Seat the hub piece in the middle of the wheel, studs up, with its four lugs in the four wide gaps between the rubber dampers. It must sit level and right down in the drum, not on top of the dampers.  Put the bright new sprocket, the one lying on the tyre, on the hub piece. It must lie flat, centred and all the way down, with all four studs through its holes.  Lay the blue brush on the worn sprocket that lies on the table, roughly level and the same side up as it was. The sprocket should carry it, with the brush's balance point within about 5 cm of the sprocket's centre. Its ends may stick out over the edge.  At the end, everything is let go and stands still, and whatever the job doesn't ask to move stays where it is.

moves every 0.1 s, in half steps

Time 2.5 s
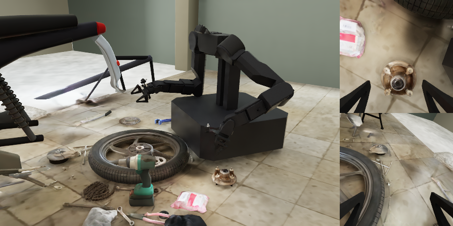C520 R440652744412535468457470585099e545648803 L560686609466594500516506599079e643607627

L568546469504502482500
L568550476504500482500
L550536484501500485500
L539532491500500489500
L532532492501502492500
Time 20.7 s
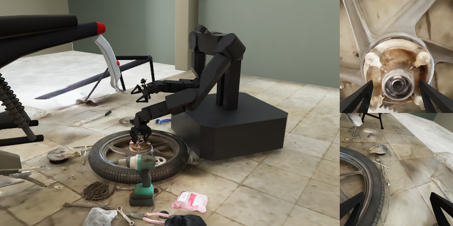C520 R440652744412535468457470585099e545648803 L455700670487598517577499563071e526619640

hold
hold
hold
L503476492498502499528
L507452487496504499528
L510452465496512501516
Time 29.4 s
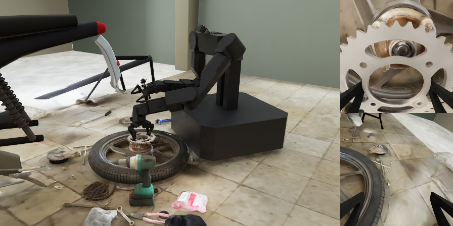C520 R440652744412535468457470585099e545648803 L458690662502600496580501560094e525616637

L487506536506496502490
L489508530504494499490
L491504526
L489500524
L488498521503498503490
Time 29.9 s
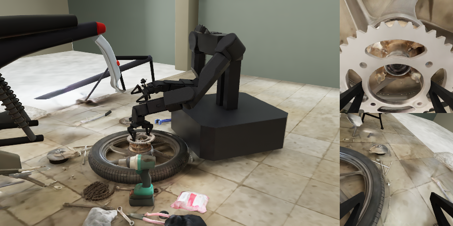C520 R440652744412535468457470585099e545648803 L457693667503600498578499563094e523617641

L486498521
L487498523503498503490
L489496519
L491494514
L492492510
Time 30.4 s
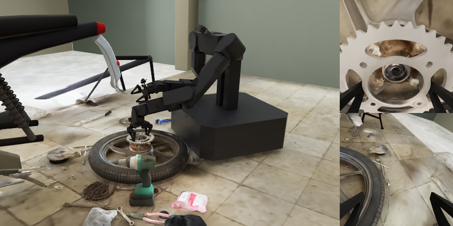C520 R440652744412535468457470585099e545648803 L456694669503600499577499564094e522617643

L493492508
L493492508
L493492508
L493492508
L493492508
L494492506
L494492506
L495494502
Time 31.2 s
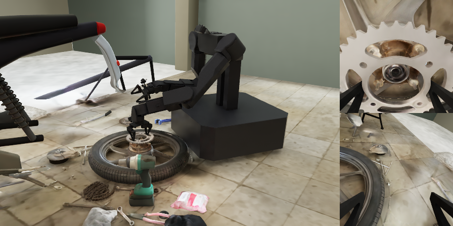C520 R440652744412535468457470585099e545648803 L456693670502600499577499564094e522617644

L496496501
L498496499
L498498499
L498504499
L499512497498498499490
L501516496
L504520495
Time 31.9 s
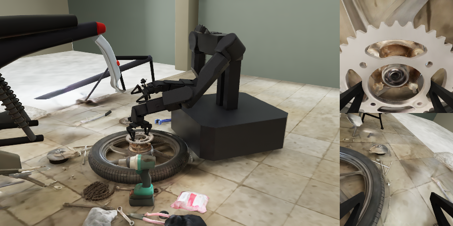C520 R440652744412535468457470585099e545648803 L455694671501600500577499564094e521617645

L503520491
L504520489495500496490
L502512488
L501504490
L501502492
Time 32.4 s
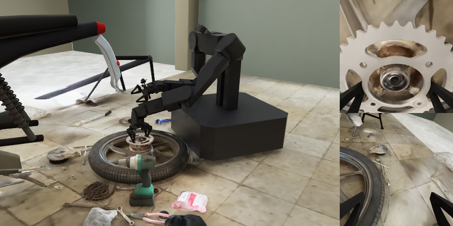C520 R440652744412535468457470585099e545648803 L455697671502600499577499564094e520617646

L501502492
L501502492
L501502492
L501502492
L500502494
L501502496
hold
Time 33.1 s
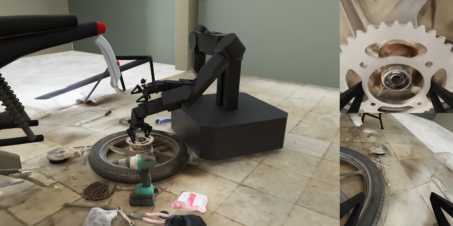C520 R440652744412535468457470585099e545648803 L455697670502600498577499564094e520617646

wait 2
L500502500
L502504501
L502506501
L502506501
L502508501
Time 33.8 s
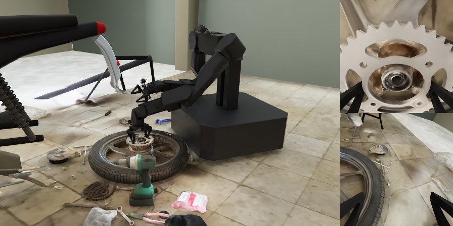C520 R440652744412535468457470585099e545648803 L455698670502600498576500565094e520617646

L501506503
L501506503
L501506503
L502506501
L503506499
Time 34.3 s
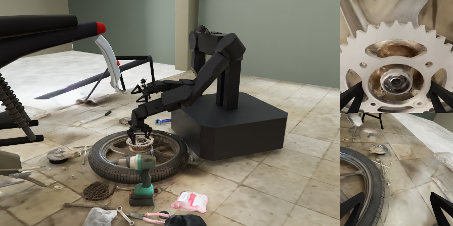C520 R440652744412535468457470585099e545648803 L455699670502600498576500565094e519617647

L502508501
L504510499
L504510499
L502510501
L503512499
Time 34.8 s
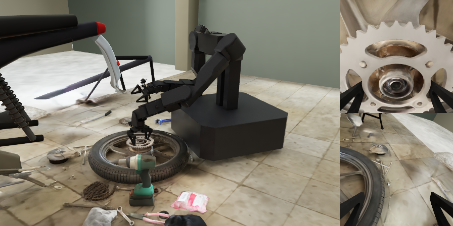C520 R440652744412535468457470585099e545648803 L456701670502600499576500565094e519617647

L503510499
L503508499
L503508499
L503510499
L503512499
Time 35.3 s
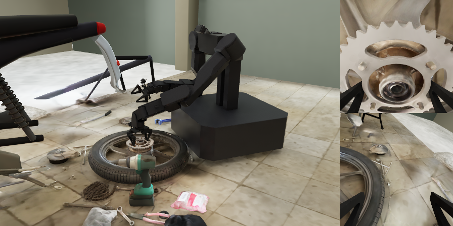C520 R440652744412535468457470585099e545648803 L455702670501600499577500564094e518616648

L504510501
L506508502
L508508503
L508508503
L508508501
L508508503
L508506503
L508506503
L506506502
L508508501
L506506502
L500500500
L500500500
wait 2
L502502501500500500514
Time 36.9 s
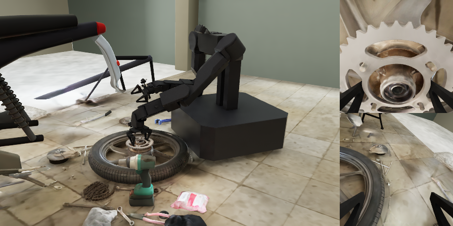C520 R440652744412535468457470585099e545648803 L455702670501600499577500564094e518616649

L502502501500500500506
L502502501500500500506
hold
L502502494
L502502494
L502502494
L502500494
L502500494
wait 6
L503502497
L503502497
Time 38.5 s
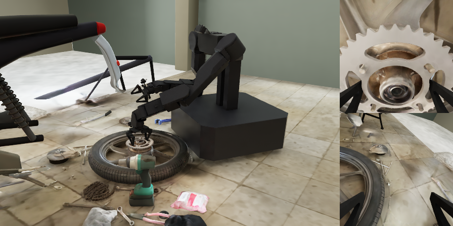C520 R440652744412535468457470585099e545648803 L455702670501600499577500564099e517616649

L501502498
L502502501
hold
hold
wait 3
R515512522500500494500 L498496499
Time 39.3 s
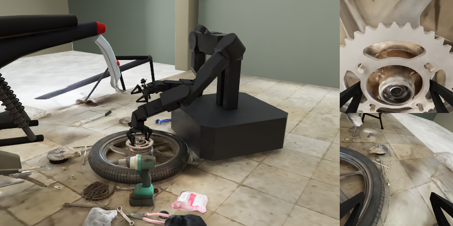C520 R440652744412535467457471585099e546648804 L455702670501600498577500564099e518616649

R532522547502500488500 L498492499
R542528568505502485500 L496490499
R527516554505502491500 L495490502
R524508547504500495493 L497490503
R533514550501498490493 L494488504
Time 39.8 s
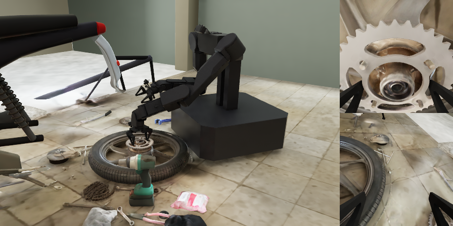C520 R448658754417544467454476585094e552645812 L455701670502600497577501564099e518616648

R540524572505500487500 L495488502
R526514552505502491500 L497490503
R526512547505502491500 L497478503
R531514549501500490500 L497468503
R541524570507500487500 L494462504
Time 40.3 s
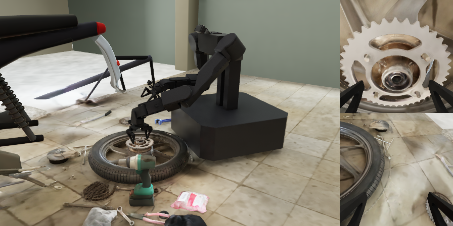C520 R456664767422554468452480585092e560639821 L455697669503600497577500564099e520617646

R527516550507500492500 L494472506
R524512545505500493492 L496470505
R533514550502500488492 L501464503
R543524570505500485500 L498458499
R525514549505500491500 L495468502
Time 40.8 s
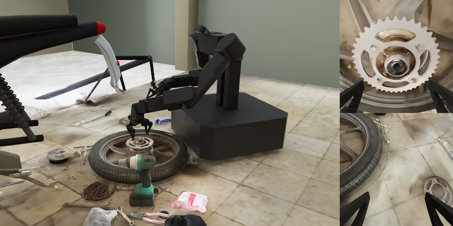C520 R464669779428563470450483585084e567632830 L455689669502600497577500564099e523618642

R523516549505500491500 L503472497
R532522554502500488500 L512472490
R541530574508502484500 L516470480
R527524554507502487500 L508478488
R527522550506500489492 L511480487e511488468
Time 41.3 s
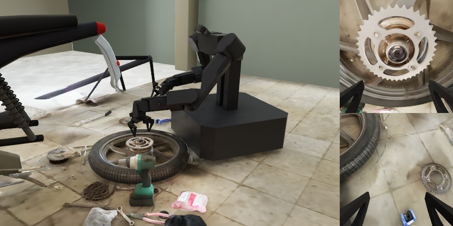C520 R471673788434569470448486584082e572625836 L459684666502600499576499565099e527618636

R532526558505500487492 L521482482e517484459
R543536577506502483500 L527480454495504502500
R527526556504502489500 L513480471
R525524554506502489500 L512482483
R532524558505500487500 L522482480
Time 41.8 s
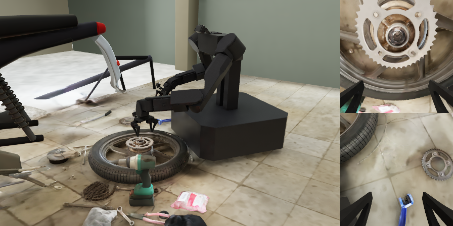C520 R479679799441576471446491584076e575618842 L464681659502600498577500564099e533616628

R543532577506502483500 L530482470e525478454
R528524559507502487500 L520486469e513470458
R527522554506502489492 L518484466493504502500
R532522558503500486492 L507466475498504506500
R543532577506502483500 L511462476500504506500
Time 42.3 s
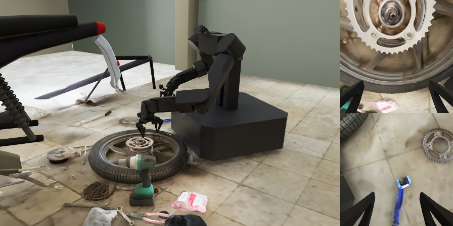C520 R487684812450582472446495584068e577610847 L472680652503600498577499564099e539613620

R527524561506502489500 L508474471e506462464
R526528552504502489500 L510478472e507458462
R529534555505500487500 L517474466495506502500
R535540568505502485500 L514468467
R527530550504502489500 L507474475
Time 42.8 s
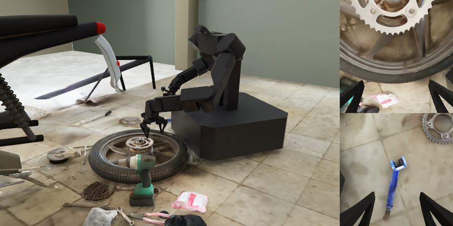C520 R494691823458587474446498584068e576606850 L478677644503600497576499564099e544608612

R523530538505502491494 L496482492e496466482
R517530529503500492494 L489484507e483466488
R517532529503500492500 L489482496497504503500
R513528528504500495500 L489484496
R507522522 L486484497
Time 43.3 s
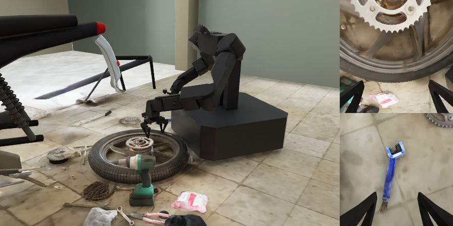C520 R498698829461589475447500585062e575605850 L479677644503600498576499564099e543604610

R503516516503500497500 L487484500e486472493
R499514515 L489486500e484468492
R498512512501498498500 L496490492495504502500
R499512515
R498512516503500497500 L502504501
